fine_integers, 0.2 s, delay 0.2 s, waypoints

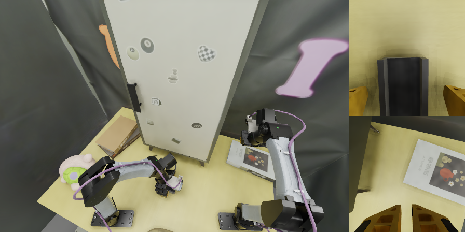R 299 -343 270, 43 1 -90, -7 -100 -4, 7. L 152 36 31, -13 -31 -94, -94 33 2, 79. Camera -111 -5 889, 68 2 -73, 2 -100 -1
29898,-34326,26960,-30341,1269,-6913,705,15235,3631,3111,16430,-23146,2681,7912

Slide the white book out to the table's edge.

33866,-33687,21166,-30206,3580,-6391,0,15591,5257,6724,16164,-21880,4493,8020
